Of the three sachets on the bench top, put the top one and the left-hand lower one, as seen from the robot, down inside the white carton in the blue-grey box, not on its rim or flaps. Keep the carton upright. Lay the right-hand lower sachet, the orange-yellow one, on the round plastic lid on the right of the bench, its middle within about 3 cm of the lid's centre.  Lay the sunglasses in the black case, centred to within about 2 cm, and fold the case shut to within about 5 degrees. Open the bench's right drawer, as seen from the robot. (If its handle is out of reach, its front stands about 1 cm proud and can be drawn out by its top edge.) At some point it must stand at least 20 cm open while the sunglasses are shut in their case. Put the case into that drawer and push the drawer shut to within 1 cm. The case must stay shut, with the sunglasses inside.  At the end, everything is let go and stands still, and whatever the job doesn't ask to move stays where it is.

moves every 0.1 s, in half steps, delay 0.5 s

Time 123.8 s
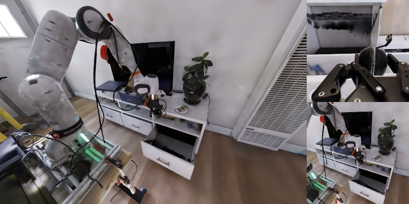C533 R493642417501599510412496547060e430487383

R510588507490504493490
R511598508490504493490
R515588514492502491490
R517594518492502491490
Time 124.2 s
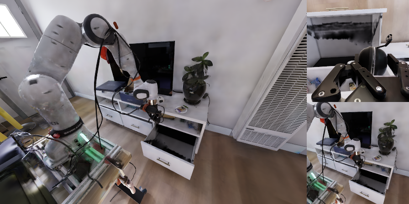C533 R489652410499600505414496551060e432492386

R517600520492502491490
R519608522490502490490
R519596524493500490490
R519602524493500490490
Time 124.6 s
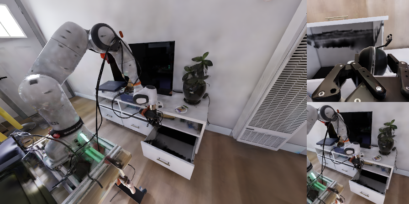C533 R486662405497600500416497554060e435500389

R519606524493500490490
R518614523492500491490
R519596524494500491490
R515600524494498491490
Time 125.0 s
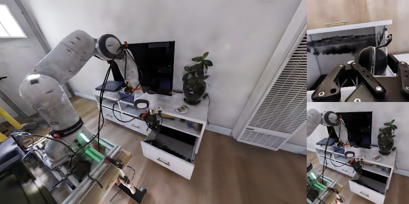C533 R485674403496600495417499556060e437510393

R515604524496498492490
R513612522495500494490
R511622518495500494490
R510626517495498494490
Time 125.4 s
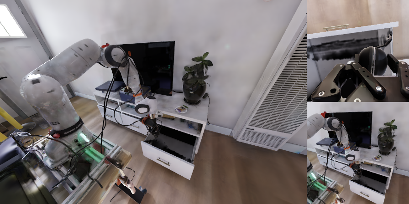C533 R484685402496599490418502558060e437521397

R507624518495496494490
R506626519496496495490e487630490
R506626519496496495490e488630483
R506618519498496496490
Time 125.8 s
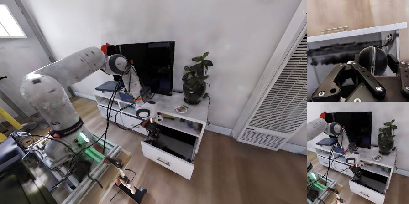C533 R484697400496599487419504559060e437532399

R507610518
R507600518
R508588519
R507578520500496497490
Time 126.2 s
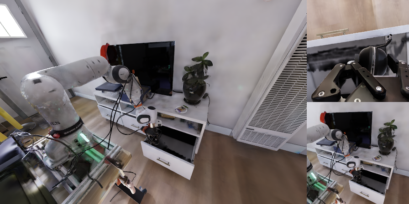C533 R483711398496599484420506559060e436547399

R506560525
R506552525
R504546525502496497490e494550478
R502544524502496497490e494548478
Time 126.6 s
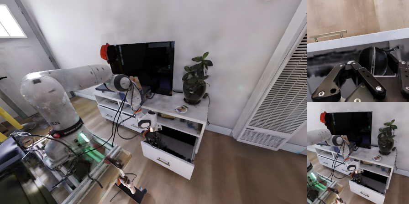C533 R482724397497598483420508559060e435559397

R500542523
R499542522
R498540523
R496538525
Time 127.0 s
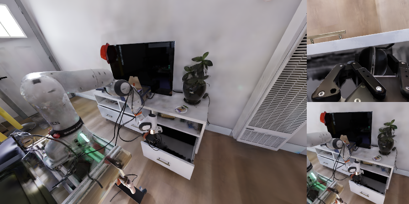C533 R483730396496598482420508559060e434566394

R496534525
R500528527
R501524528505498496490
R499522532505498496514
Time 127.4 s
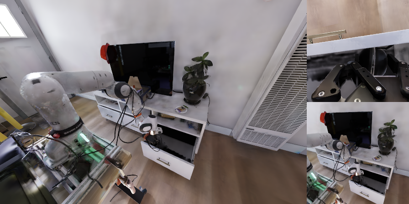C533 R483733396497598481419509558060e435569392

R495522534505498496514
R493522532505498496514
R495520526505498496508
R500516517
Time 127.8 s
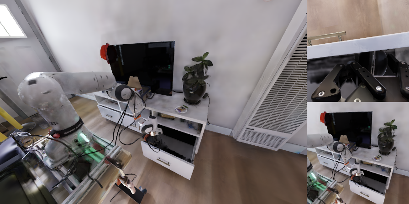C533 R483735395496598480419509558060e438570388

R504510508
R503506500
R496506492
R488508489
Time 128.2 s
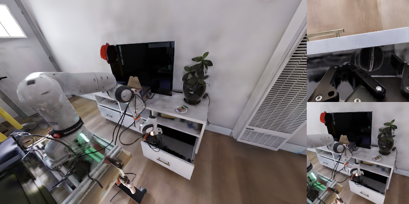C533 R483736397497598481419509558073e439571387

R486508489
R486506492
R488504493
R492502494
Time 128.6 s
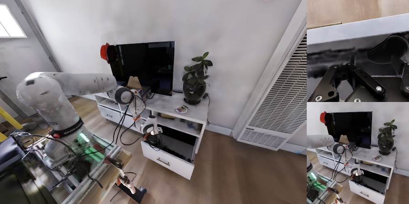C533 R484737400499599483419509558074e439572386

R495498496
hold
R502494501
R506494505
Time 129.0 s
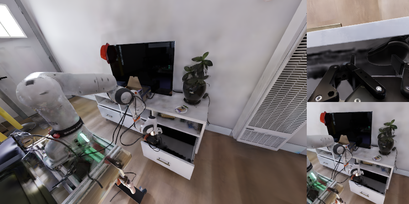C533 R483738399499599483419509557074e439573385

R510492507
R511492508
R511492508
R510492507
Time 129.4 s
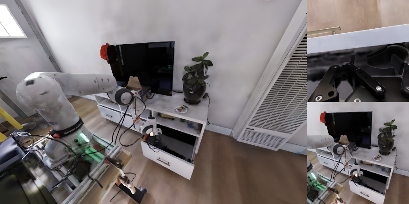C533 R482738398498598482419509557074e439573385

R508492506
R507492508
R505494506
R502494504
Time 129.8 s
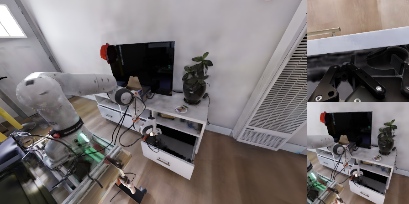C533 R482739398498598482418509557074e439573385

hold
R497498498
R496500495
R495500496
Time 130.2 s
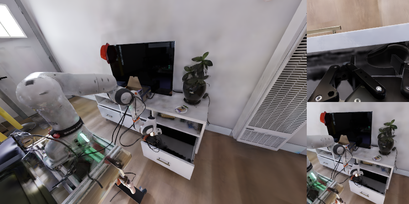C533 R483738399499598483419509557074e439573385

R495500496
R495500496
R496500495
R498500496
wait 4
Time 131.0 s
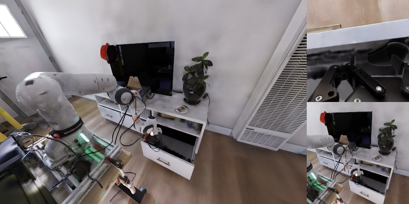C533 R483738399499599483419509557074e439573385

R499470502502502501487
R496442505504502501487
R491396508509504502469
R490360513514506501478
R473338502516506502460
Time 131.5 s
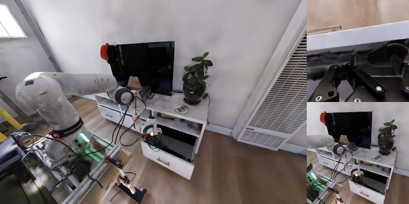C533 R483738399498598482419509557074e439572385

R456328489518504503466
R455368484512502504465
R438412463510500503475
R428450449507500500484
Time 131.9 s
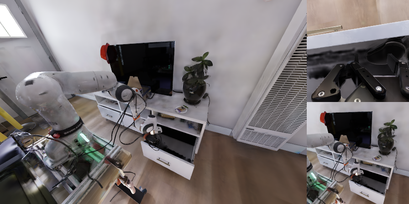C533 R483732400498599484420508559056e442565386

R420476437508500499492
R437488448507500498500
R443496450508500496492
R446500452506500495493
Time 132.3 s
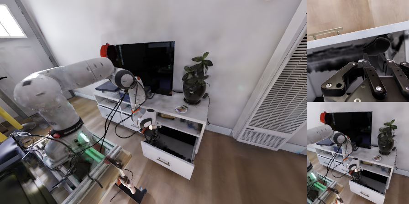C533 R480713400496599490422503563021e447546387

R442506447508500493493
R458506459506498495500
R475530476506498495500
R492550494505498494500
